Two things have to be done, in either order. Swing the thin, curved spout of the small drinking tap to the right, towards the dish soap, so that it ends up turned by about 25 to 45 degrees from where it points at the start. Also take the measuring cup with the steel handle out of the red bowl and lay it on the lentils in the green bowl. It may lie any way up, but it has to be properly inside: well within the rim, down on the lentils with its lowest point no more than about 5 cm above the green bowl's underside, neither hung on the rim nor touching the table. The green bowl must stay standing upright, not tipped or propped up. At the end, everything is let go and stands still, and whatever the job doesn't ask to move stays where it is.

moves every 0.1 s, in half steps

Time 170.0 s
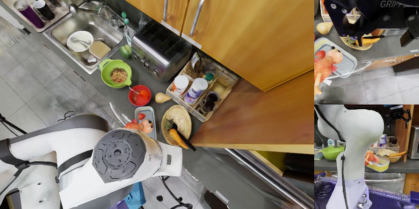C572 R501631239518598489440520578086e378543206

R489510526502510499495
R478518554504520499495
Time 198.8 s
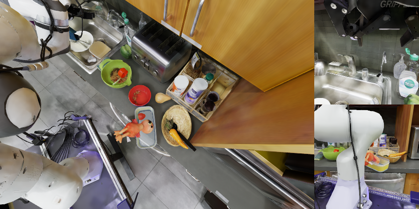C572 R408626417530562572407500538086e416548266

hold
hold
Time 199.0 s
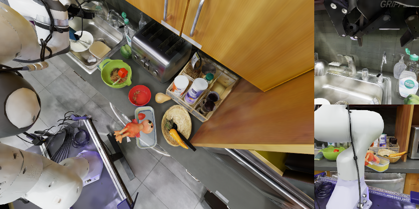C572 R408626417530562572407500538086e416548266

hold
hold
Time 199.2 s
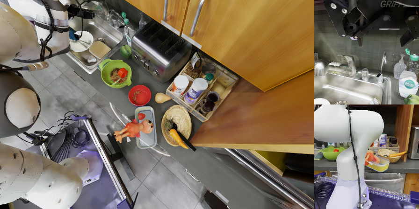C572 R408626417530562572407500538086e416548266

hold
hold
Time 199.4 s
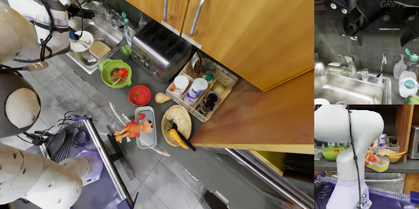C572 R408626417530562572407500538086e416548266

hold
hold
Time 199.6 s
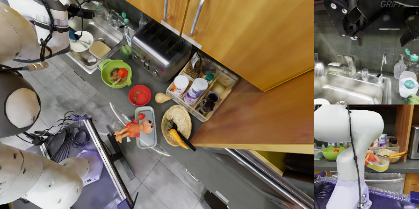C572 R408626417530562572407500538086e416548266

hold
hold
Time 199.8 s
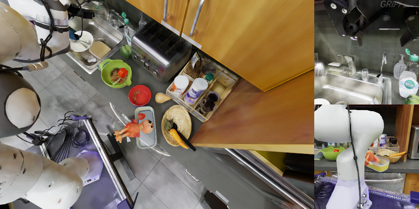C572 R408626417530562572407500538086e416548266

hold
hold
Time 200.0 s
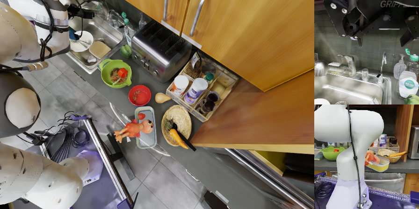C572 R408626417530562572407500538086e416548266

done
